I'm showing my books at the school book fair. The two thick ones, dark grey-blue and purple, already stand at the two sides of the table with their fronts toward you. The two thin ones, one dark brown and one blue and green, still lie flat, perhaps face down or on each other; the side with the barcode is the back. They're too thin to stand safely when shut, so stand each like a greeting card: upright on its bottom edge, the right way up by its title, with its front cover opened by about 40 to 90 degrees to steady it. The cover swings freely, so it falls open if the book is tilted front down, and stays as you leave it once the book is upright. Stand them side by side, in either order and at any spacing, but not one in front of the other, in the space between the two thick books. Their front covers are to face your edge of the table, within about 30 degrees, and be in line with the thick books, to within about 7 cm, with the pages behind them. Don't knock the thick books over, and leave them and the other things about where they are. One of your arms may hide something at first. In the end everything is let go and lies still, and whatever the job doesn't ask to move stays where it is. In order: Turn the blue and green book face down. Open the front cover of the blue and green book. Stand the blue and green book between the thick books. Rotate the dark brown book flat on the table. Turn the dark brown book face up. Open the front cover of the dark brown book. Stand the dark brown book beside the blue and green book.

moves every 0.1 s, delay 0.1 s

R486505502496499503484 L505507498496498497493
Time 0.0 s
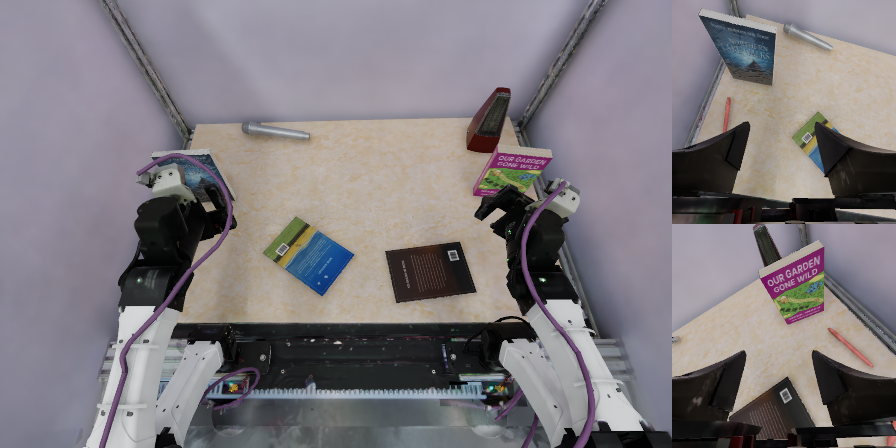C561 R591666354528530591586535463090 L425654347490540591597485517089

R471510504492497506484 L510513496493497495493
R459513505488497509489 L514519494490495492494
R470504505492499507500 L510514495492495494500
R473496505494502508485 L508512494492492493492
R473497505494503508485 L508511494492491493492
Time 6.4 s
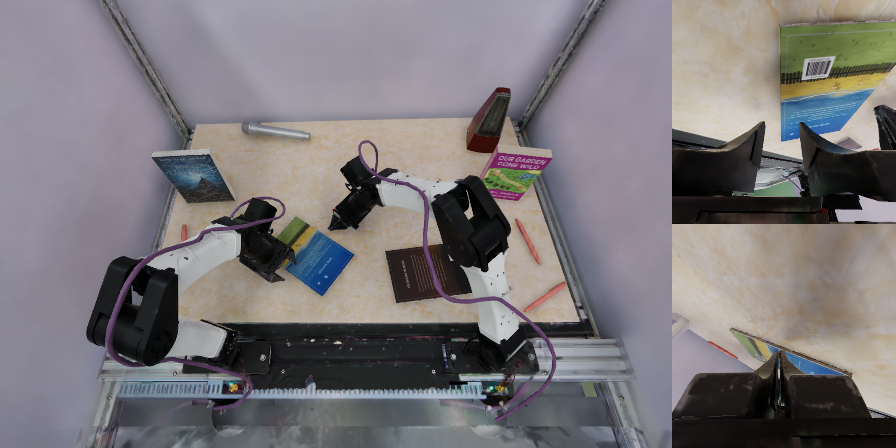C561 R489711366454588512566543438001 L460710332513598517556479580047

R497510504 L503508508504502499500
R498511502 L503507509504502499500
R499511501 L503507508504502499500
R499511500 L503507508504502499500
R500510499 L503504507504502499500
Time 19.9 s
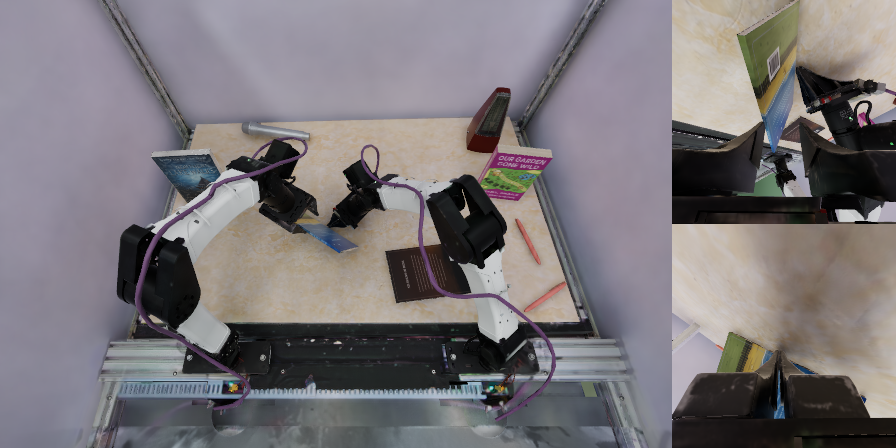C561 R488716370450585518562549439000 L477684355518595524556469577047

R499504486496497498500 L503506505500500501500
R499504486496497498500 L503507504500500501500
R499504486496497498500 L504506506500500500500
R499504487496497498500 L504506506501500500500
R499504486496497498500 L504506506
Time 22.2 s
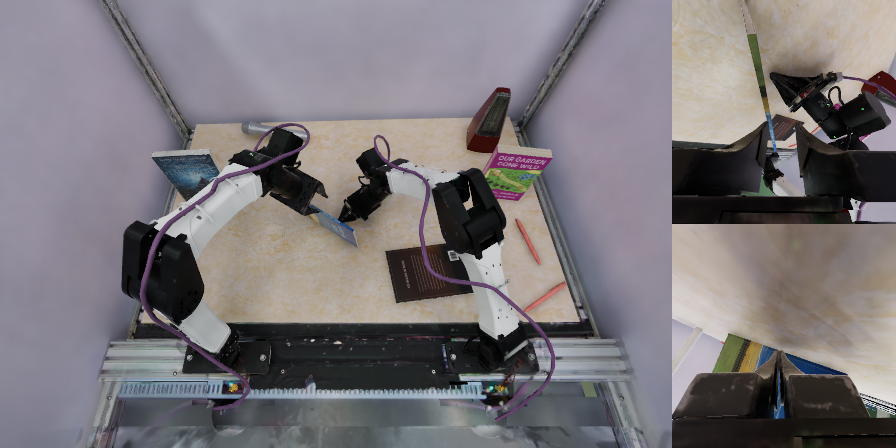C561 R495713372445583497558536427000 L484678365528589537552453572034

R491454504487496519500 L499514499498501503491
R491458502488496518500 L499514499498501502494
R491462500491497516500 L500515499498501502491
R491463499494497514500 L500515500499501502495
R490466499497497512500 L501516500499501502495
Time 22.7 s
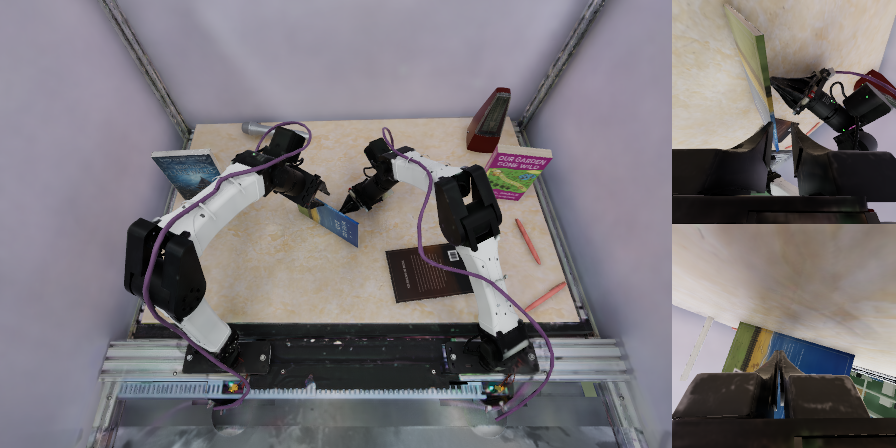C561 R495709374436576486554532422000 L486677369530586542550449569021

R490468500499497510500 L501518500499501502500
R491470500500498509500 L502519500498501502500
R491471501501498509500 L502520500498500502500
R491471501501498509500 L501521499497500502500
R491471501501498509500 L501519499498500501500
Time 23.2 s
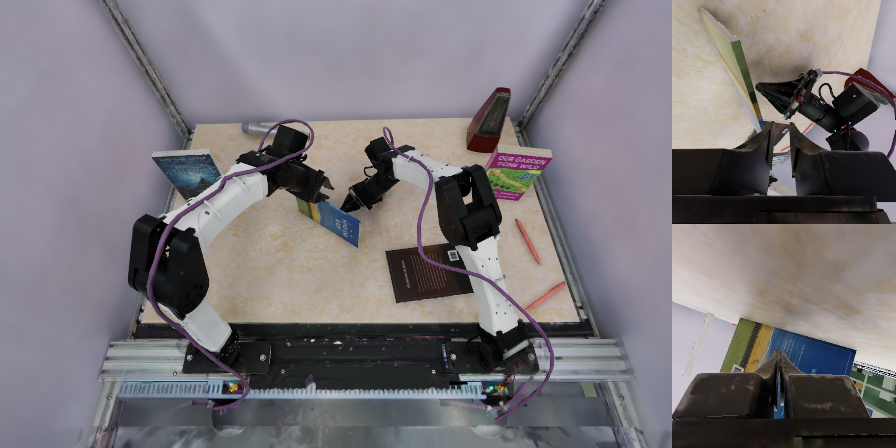C561 R495708373435575485554531422000 L489677373533582547548443566019

R492472502501498508500 L499517498
R493475503502499507500 L499515497497501502500
R496481503502499505500 L498510495496501503500
R498488501502499503500 L498504495495501503500
R500490503 L495493491495501504495
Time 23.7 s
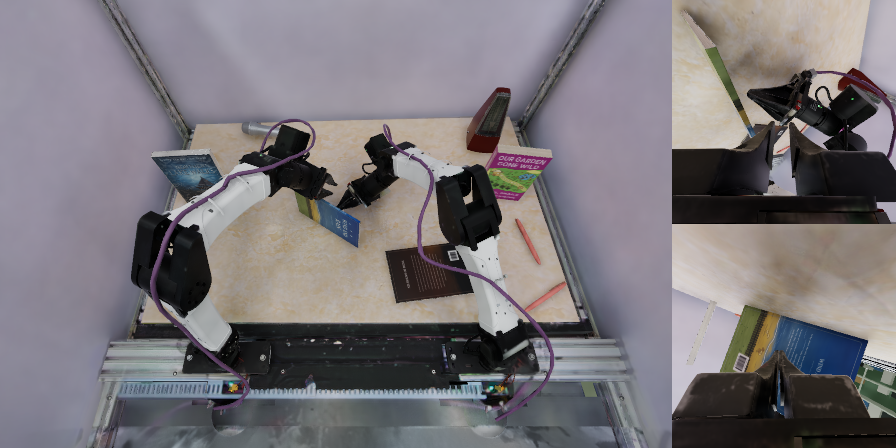C561 R493703373431570482553533422000 L491676376534580549547440565019

R502490506502501502500 L492484486495501504495
R504491510502501502500 L484481474493501505491
R506493513503502502500 L477480464491501506494
R505494512503502501500 L477483464492501506500
R508499516503502500500 L481487471494501505500
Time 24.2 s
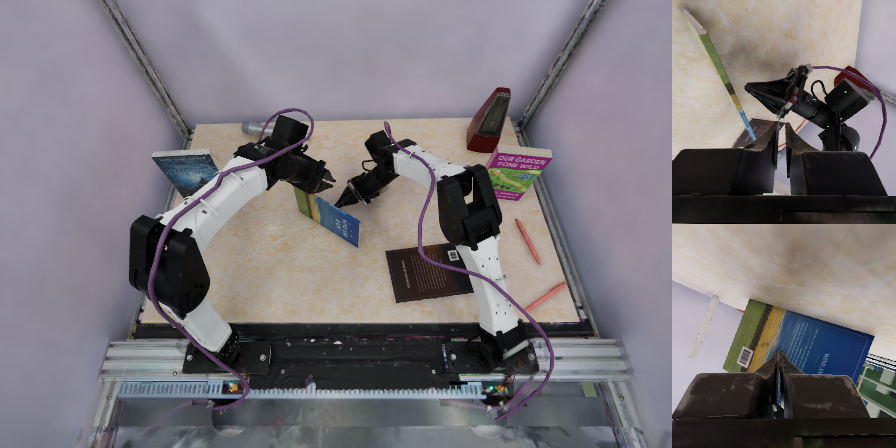C561 R493700375429568484552536422000 L489668373534580549547441565008

R509501520504502500500 L485496479494501505500
R511504525505502500500 L487506483493501505500
R513514527505502499500 L488508485493501505500
R516526525504502497500 L489508487494501505500
R516533523504502495500 L490507487495501505500
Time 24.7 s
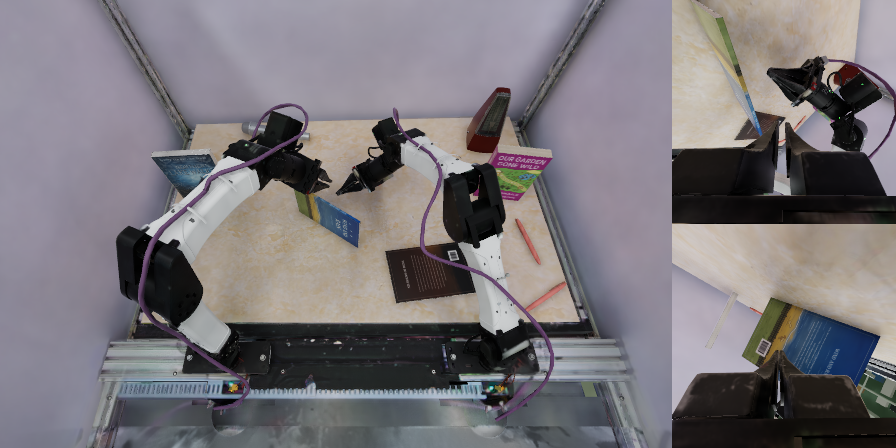C561 R496696384426567492548544424000 L488665371534581548547441566008

R517535521505502493500 L491506489496501504500
R517533522507502492500 L492504491497501503500
R519533523509501491500 L494502494498501502500
R520534523510501490500 L495500496
R520536522511501489500 L497500499
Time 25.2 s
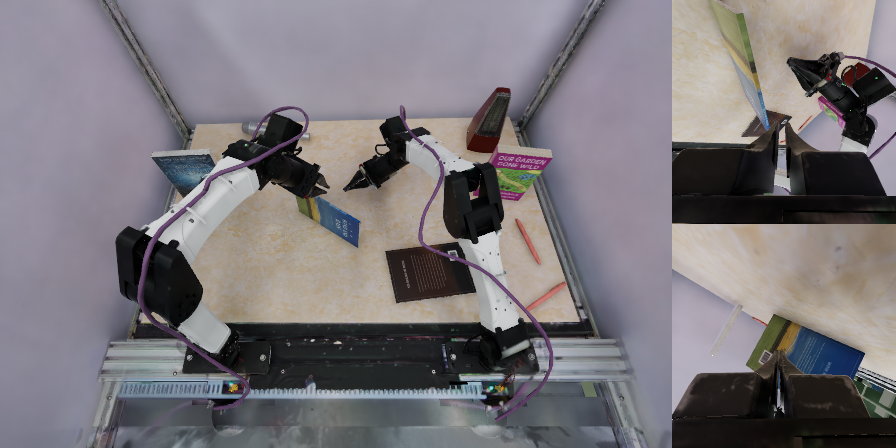C561 R500701390428570496549547427000 L486667368532584543550446568008

R521537521512501487500
R520537520512501488500
R519537518512501488500
R518537516510501489500
R518538513508501489500
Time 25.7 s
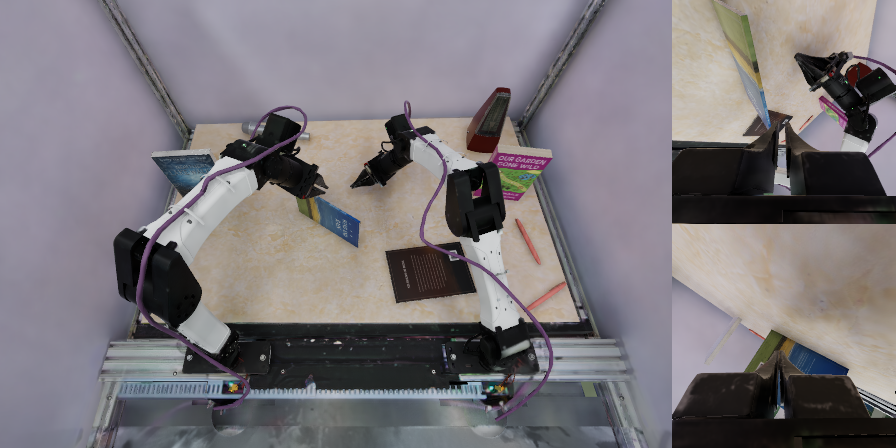C561 R506705396434575505553552433000 L486666368532584544550446568008

R517534513506502490500
R517532512505502492500
R515532510503502493500
R514530509502502493500
R513529509501502494500
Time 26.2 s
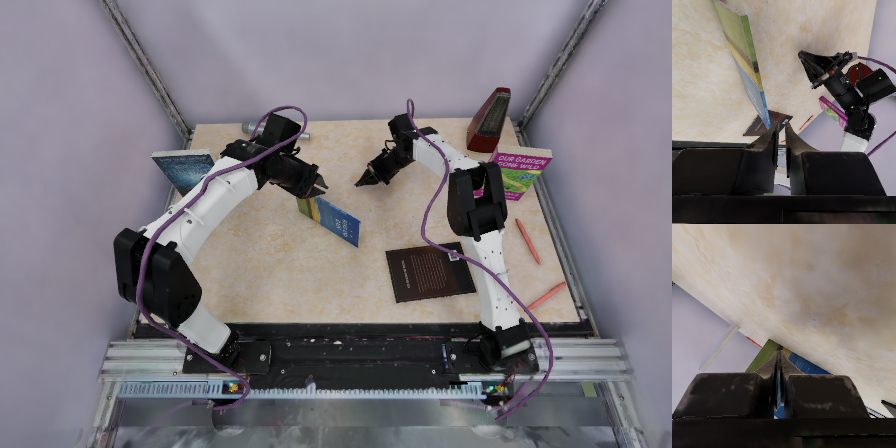C561 R509707399437577510555554436000 L486666368532584544550446568008

R513527510500501494500
R512524511500501495500
R511522510501501495500
R509520505500502495500
R507520502499501495500
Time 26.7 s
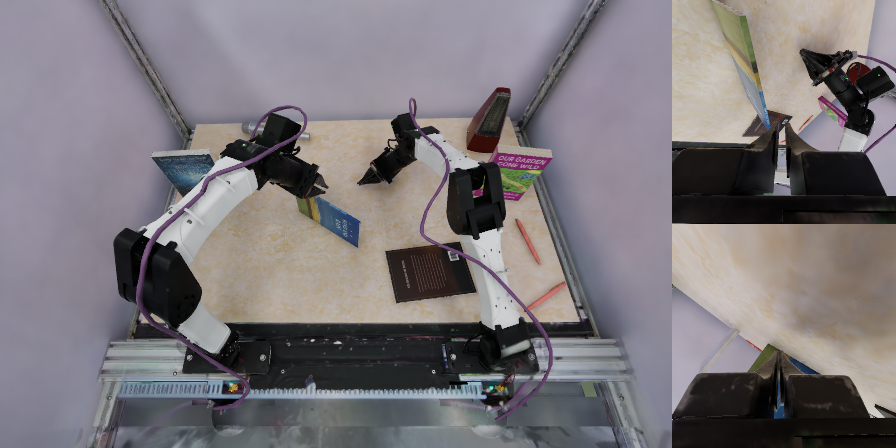C561 R511709402437577511555554437000 L486666368532584544550446567008

R507520502499502495500
R507520502499502495500
R506519502499502495500
R504515501499501496500
R503510501
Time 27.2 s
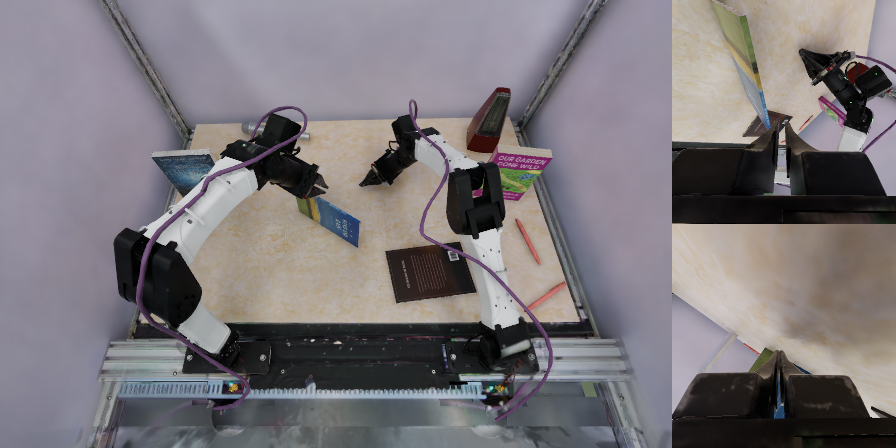C561 R512713402441580511557551435000 L486666368532584544550446567008

R501503501
R500498502
R499496501
R499496502
R499496501
R499496502
R499496501
R499497501
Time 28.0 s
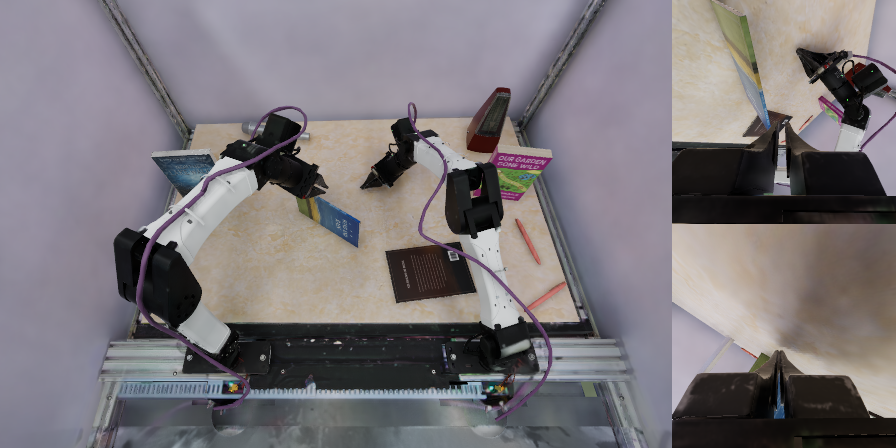C561 R513714402442581511557550435000 L486666368532584544550446567008

R499498500
hold
hold
R507490489501497499514 L500500500506515508507
R514481480502494497514 L500500500511529516507
R518477475502492496512 L500500500514536519505
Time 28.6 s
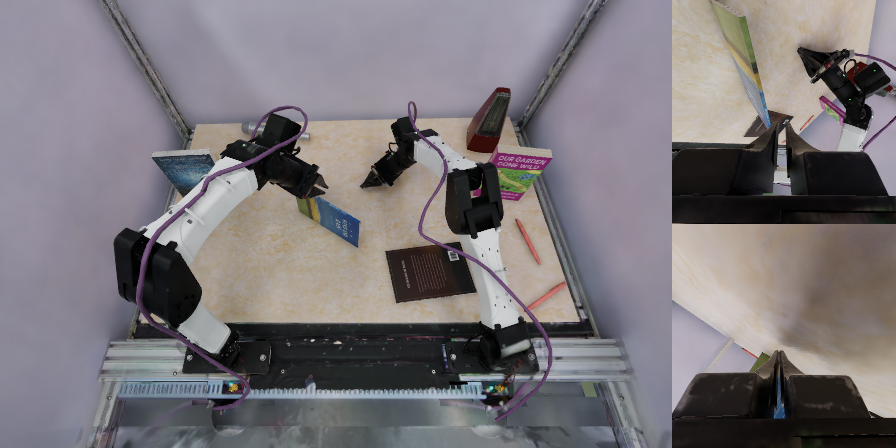C561 R513715401442581510559550436012 L486667367532584544557446562014

R522470469504489495512 L501499501516543523508
R525468467506486493511 L500499500518547525507
R525475463505485492508 L501499498517546525505
R526482459504484491511 L501500497517546526507
R527489455504484490511 L500500497517546526507
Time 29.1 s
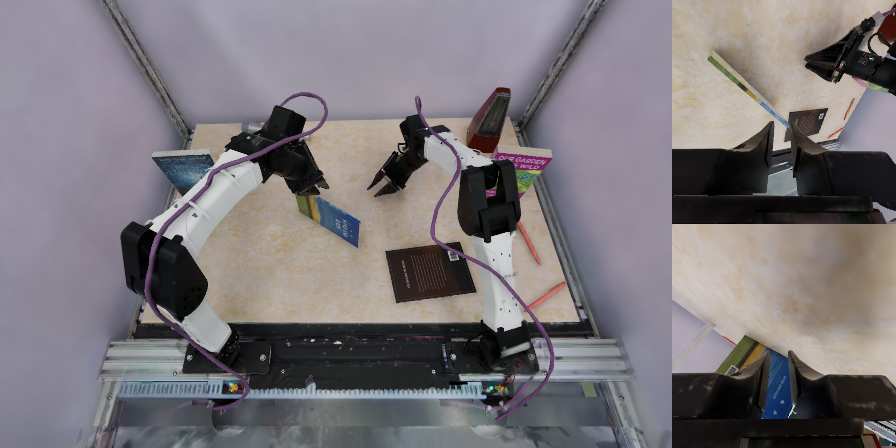C561 R521706391446584506570549448026 L486667368534583544588455517023

R530492451503483489508 L499500498517546527506
R524492463503488492500 L499500499513536521500
R524491466504488492510 L499499500513536521507
R525493463504488492510 L500499500514537521507
R528495455504486491508 L500499501516542523506
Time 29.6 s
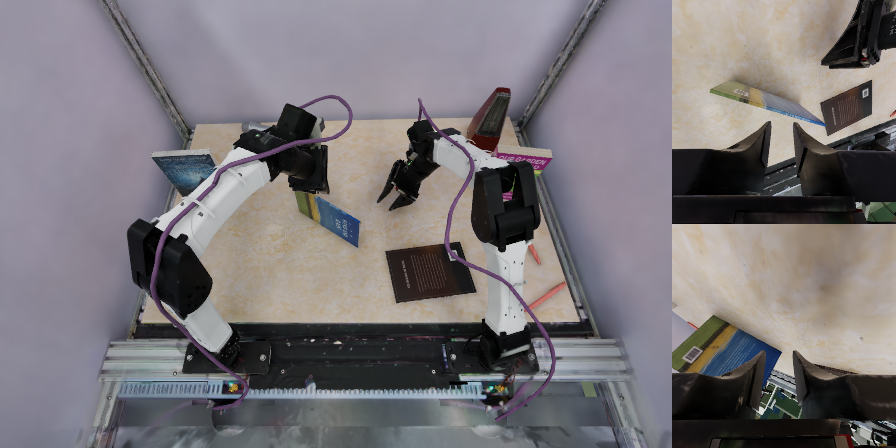C561 R528704379452588500581544461040 L485668367533584543594476474032

R523494463504489493500 L502498500513534519500
R524494464504489493500 L502497501514535520507
R525496463504488492500 L501497502514537521507
R529499456503487491500 L501497502516542523505
R523498465503489493500 L502497502513534519500
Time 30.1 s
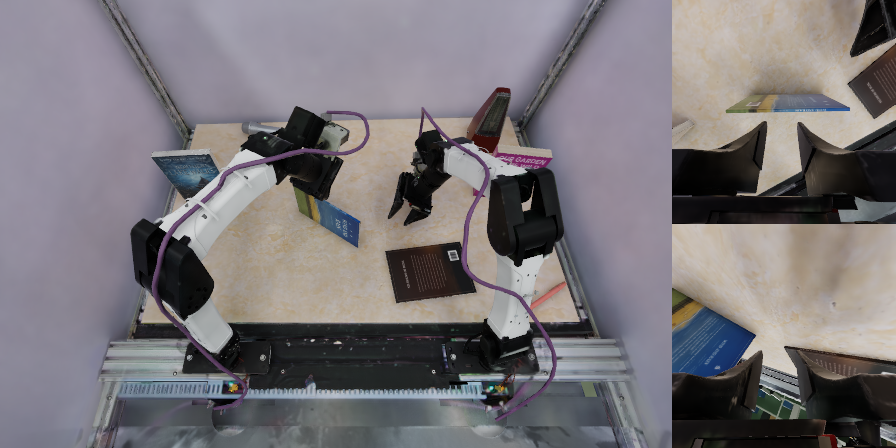C561 R535703365459591497589539475044 L484668366533584542577502437042

R524496465504489493500 L501497502514535519507
R525497463504488492500 L501497501514537520507
R529499454503487490500 L501498500516542522506
R524498464503489492500 L502497499513534518500
R525497464503489492500 L502495499515536518508
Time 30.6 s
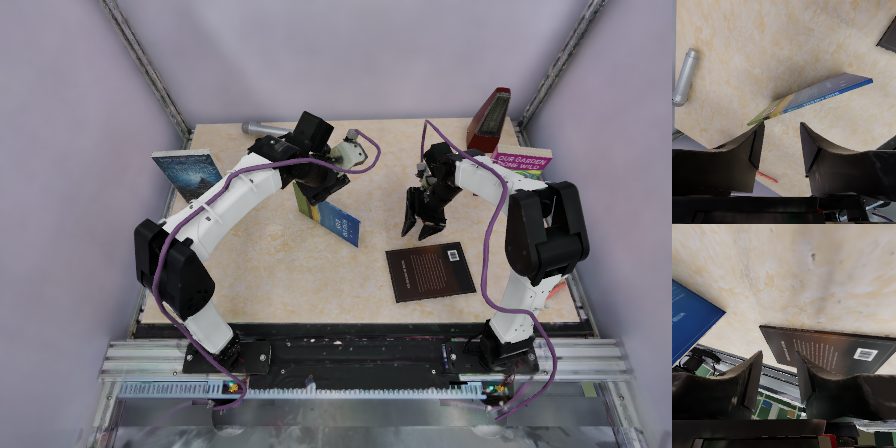C561 R543701353466594496594533489044 L483670367531586541542526413049

R525498463502488491500 L503490501516536517507
R527500458501488491500 L503489501517537517505
R524499461501488491500 L504488501516535516500
R519500472501492493500 L505488502519544520507
R513502481499495495500 L504489501523554525507
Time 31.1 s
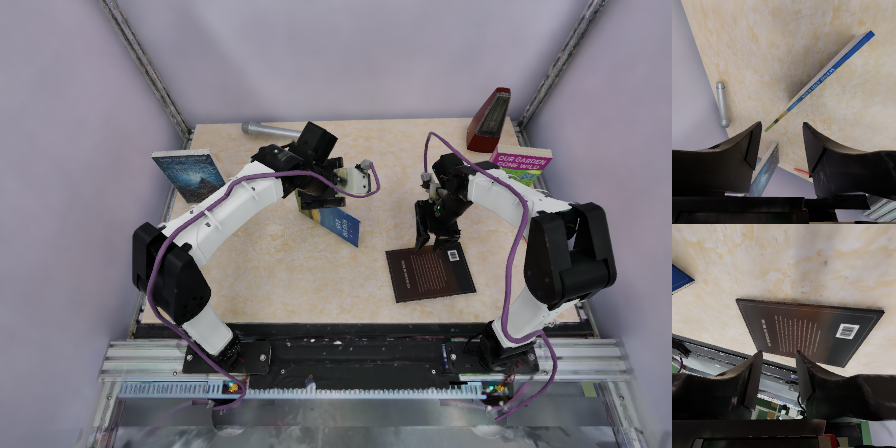C561 R551699342474596497596526504044 L482671367530587540495543410057

R509504486498497496500 L505495499513547519506
R506505487497498497500 L507500498501536512500
R506505487497499497500 L509503498491524505500
R506505487497500497500 L509508495484518502500
R505503489497500497500 L505513492482513502500
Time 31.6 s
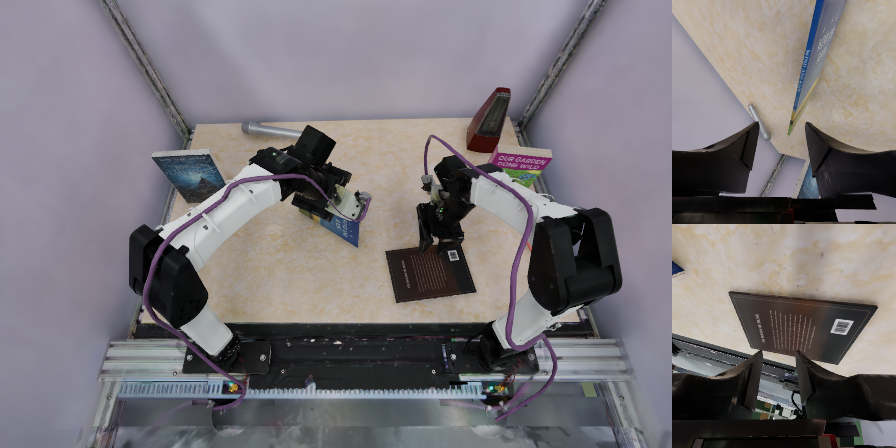C561 R552699341476597496597524506044 L483670369532589532454544423063

R503500494 L504511488485510502500
R500498498 L504509486486509501500
L504508486486508500500
L504508489485508500500
L504509490484508500500
